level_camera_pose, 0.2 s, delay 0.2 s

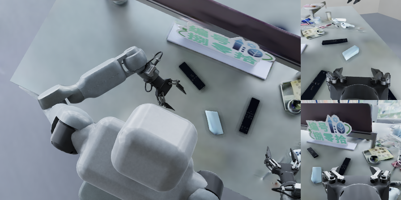R 498 1452 123, 5 57 82, 100 3 -8, 89. L 126 1582 337, 69 55 -48, -57 -1 -82, 89. Camera 1671, 0 98 21, 100 0 0
R625863281505557582600503492089 L531895334569555452443499418089

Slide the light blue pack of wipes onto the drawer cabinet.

L554898333551559437422500437088
